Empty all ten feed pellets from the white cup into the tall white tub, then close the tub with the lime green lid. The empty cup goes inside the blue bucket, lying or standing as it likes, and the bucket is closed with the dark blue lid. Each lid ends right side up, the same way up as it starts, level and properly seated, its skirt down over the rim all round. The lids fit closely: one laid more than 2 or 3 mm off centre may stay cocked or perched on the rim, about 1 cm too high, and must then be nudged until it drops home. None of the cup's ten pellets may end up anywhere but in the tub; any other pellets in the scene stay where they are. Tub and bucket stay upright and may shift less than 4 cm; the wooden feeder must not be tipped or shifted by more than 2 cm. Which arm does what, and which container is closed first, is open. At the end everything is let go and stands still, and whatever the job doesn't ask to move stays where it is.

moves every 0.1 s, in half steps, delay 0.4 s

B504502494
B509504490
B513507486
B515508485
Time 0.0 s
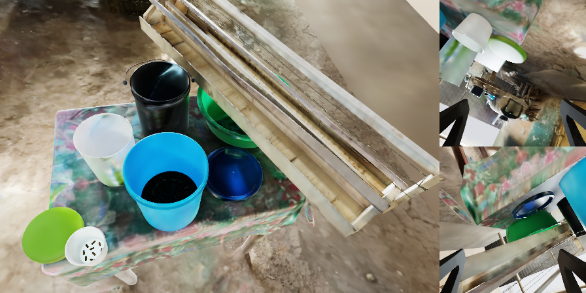C556 R553641255486563577410459517089e602667168 L425640234488562578423543453089e409668136

B516509484
B516509484
B516509484
B516509484
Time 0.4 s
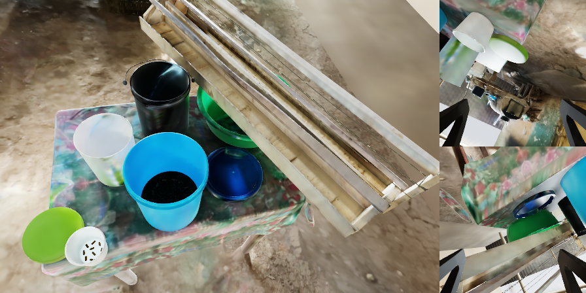C556 R553641256487563577411459518089e601667168 L425640237489562578422543454089e408668139

B516509484
B516509485
B516509485
B516509484
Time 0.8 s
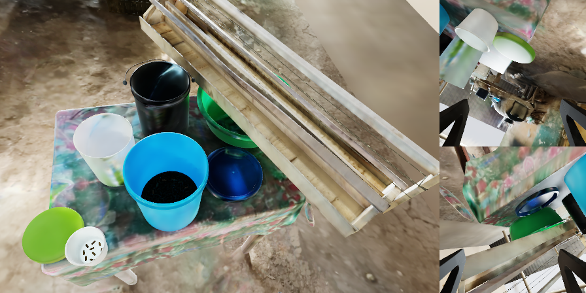C556 R553641258489563577411459521089e599667168 L425640242491562578421543457089e405668145

B516509484
B516509484
B516509484
B516509484
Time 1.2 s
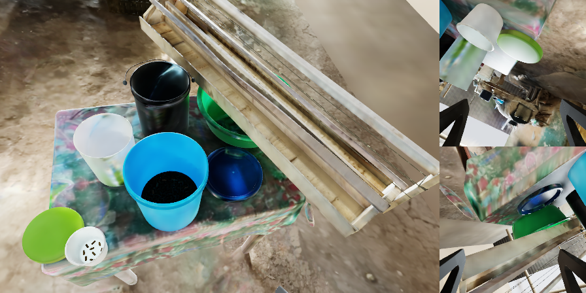C556 R554641261492563577412459524089e596667169 L425640250494562578419543460089e401668153

B516509484
B517509485
B517509485
B517509484
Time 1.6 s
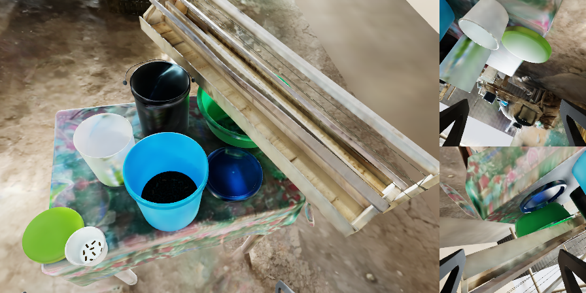C556 R554641263494563578413459527089e593667170 L425640256497562578418543463089e398668161

B516510484
B516510484
B516509484
B516509485
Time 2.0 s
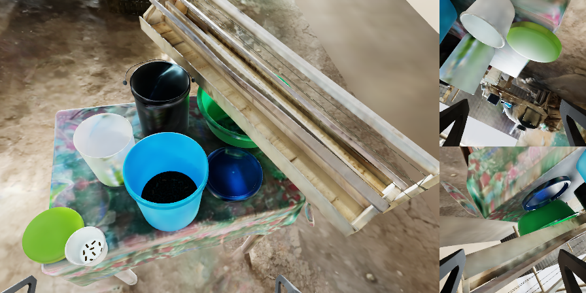C556 R554641265497563578414459530089e590667171 L425640263499562579417543465089e395668168

B516509484
B516509484
B516509484
B512507489
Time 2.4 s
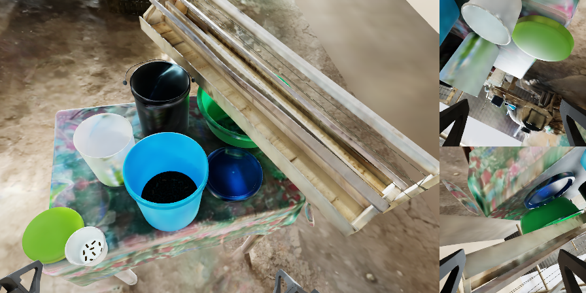C556 R555641267500563578415459533089e587667172 L425640269502562578415543468089e392668176

B507505494
hold
hold
hold
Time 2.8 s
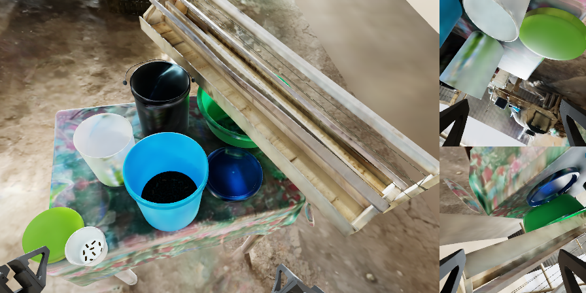C556 R555641269502563578416459536089e585667173 L426640275504562578414543471089e390668183

hold
L500502500498498496500
L498504498493496490500
L496508498487494479500
L492514496480490471500e503512510
L490516497478488467500e503514510
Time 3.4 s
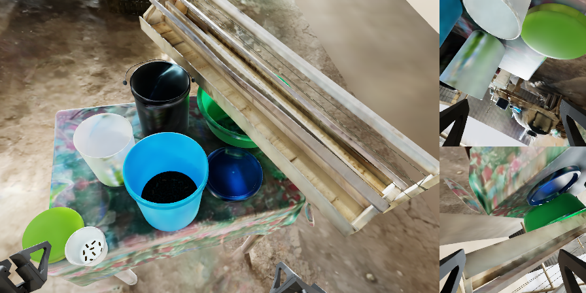C556 R555641270503563578416459536089e584667173 L426640277505562578414543471089e389668185

L492508496482486469500
L494512496480488469500
L494516494478488467500
L492516495476486465500
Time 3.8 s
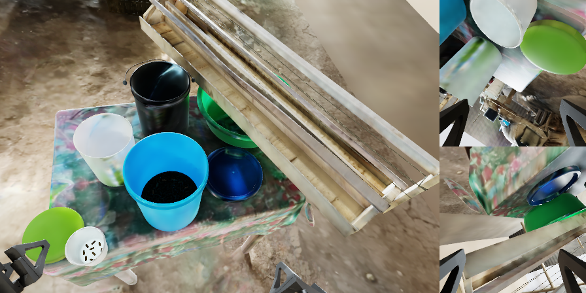C556 R555641270503563578416459536089e584667173 L425642277512569572423552463089e389669186

L490516495476486465500
L490518497478488465500
L492516497478488467500
L492516495478488467500
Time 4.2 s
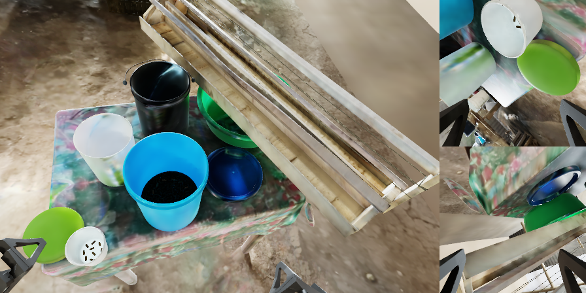C556 R555641270503563578416459536089e584667173 L425643276521573565437561452089e389670186

L492516495476488465500
L490516495476488465500
L490514495478488465500
L492516495478488467500
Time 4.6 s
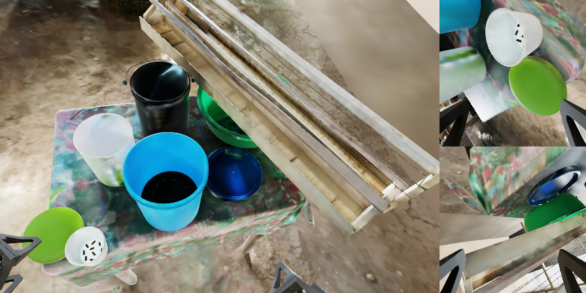C556 R555641270503563578416459536089e584667173 L424646276535576555459565436089e389671184

L492516497476488465500
L492514497478488465500e506514498
L490514497478488465500e508516498
L494510494478488467500
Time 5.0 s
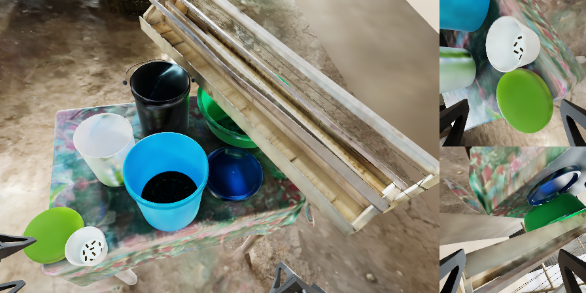C556 R555641270503563578416459536089e584667173 L423649275549574547480562424089e390671182

L496510494478488467500
L492512497478488465500
L490514497478488465500
L496514504480486465500
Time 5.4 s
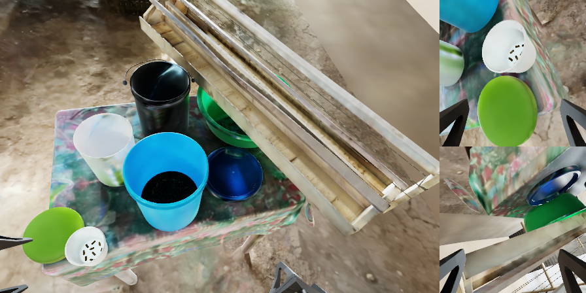C556 R555641270503563578416459536089e584667173 L421652274562567540500551414089e391673181

L500516508480486465500e510518499
L505522512480486467500e508520503
L509516513484488471500
L511510509489492481500
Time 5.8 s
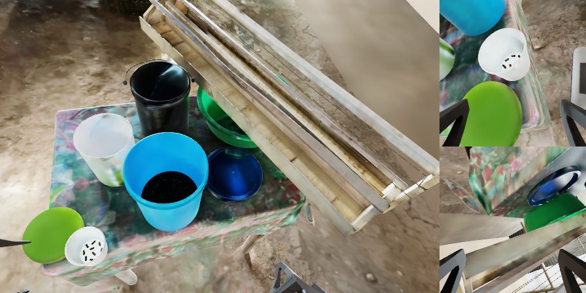C556 R555641270503563578416459536089e584667173 L421654274574557535517535408089e392675180

L509510509491494485500
L508510507491494485500
L508514507489494485500
L506512508491494485500e506516506
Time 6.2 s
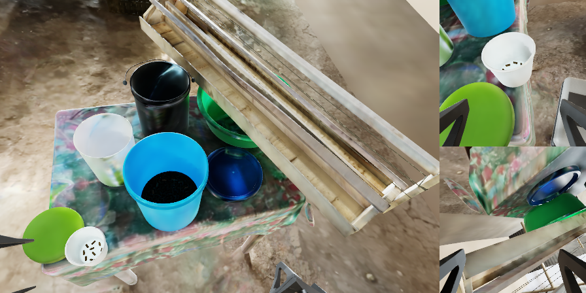C556 R555641270503563578416459536089e584667173 L421658276582545535531517406089e393677180

L506510508491494485500e508518507
L504506508493494488500
L502500506498496494500
hold
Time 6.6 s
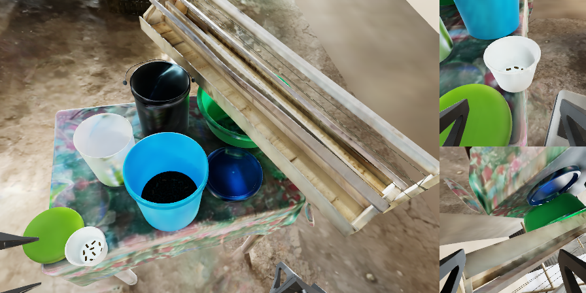C556 R555641270503563578416459536089e584667173 L423660277585539535535507407089e393678180

hold
hold
L514504505
L527510510
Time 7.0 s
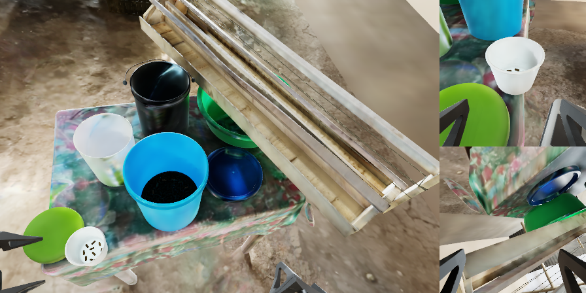C556 R555641270503563578416459536089e584667173 L423661278587535536538501407089e394680180

L547518515
L557520520
L561522522
L558520524
L551518521
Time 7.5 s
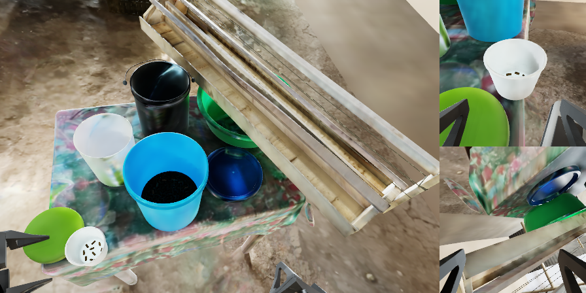C556 R555641270503563578416459536089e584667173 L427663280587534536538501408089e394681181

L547514517
L529510512
L520506507
L508502503500500500495
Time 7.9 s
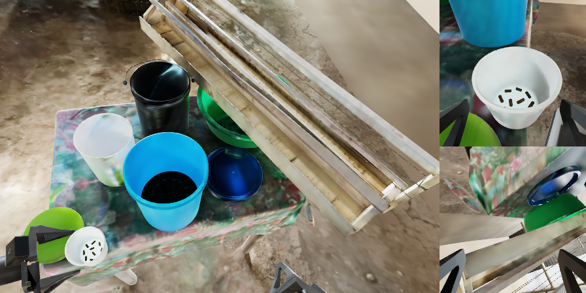C556 R555641270503563578416459536089e584667173 L438667284587533537539500408089e394681183

L506500502500502500495
L502498500500502502490
L502498500500500502490
L500498500500500500490
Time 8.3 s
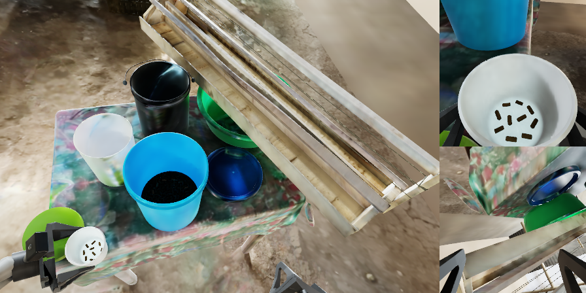C556 R555641270503563578416459536089e584667173 L444669287587533537539500408088e393681185

L500498500502500500490
L500500500502500500495
L500500500500500500495
L494488496500500502495
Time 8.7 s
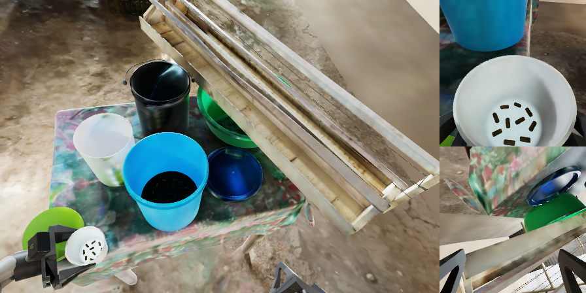C556 R555641270503563578416459536089e584667173 L444669287587534536539499408077e392681185

L487474491502500502505
L479444485506504506500
L475424482509506509500
L482404499515506515500
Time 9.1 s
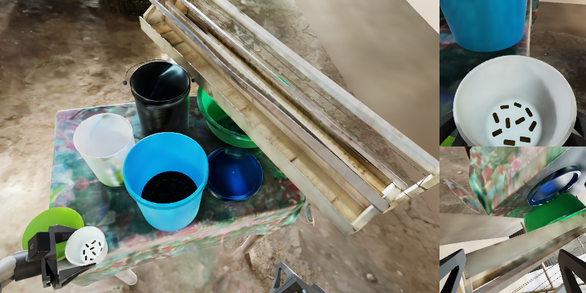C556 R555641270503563578416459536089e584667173 L444669287587534537539500408076e392681185

L499402514519508521500
L509398523524510525500e457422557
L512396527526510526500e459410557
L514400535526510528500
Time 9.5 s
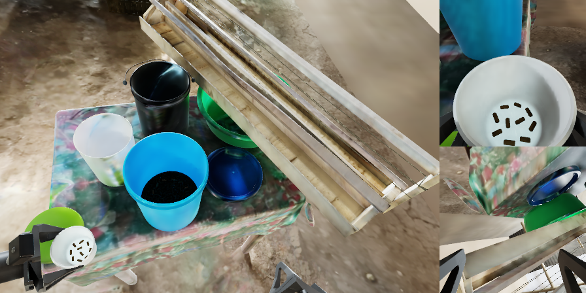C556 R555641270503563578416459536089e584667173 L441660284586537537537506407076e392679187

L514404537526510528500
L505416552524508527500
L502438566520510525500
L498466572515508519500
